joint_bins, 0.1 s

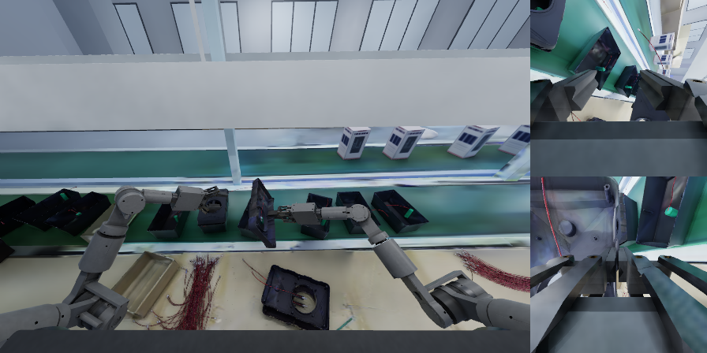R joints 116 -83 -93 -81 65 61 28, 586 -22 281, 32 85 -43, -3 -44 -90, 3. L joints 65 88 -87 -108 -35 79 -66, 635 208 322, 47 -65 -60, 29 -52 80, 58. Torso joints 147. Base. Camera 105 1 901, 77 1 -64, 0 -100 -1

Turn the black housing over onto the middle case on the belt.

132 122 134 146 141 123 126 0 130 134 119 131 113 121 128 207 128 128 128 128
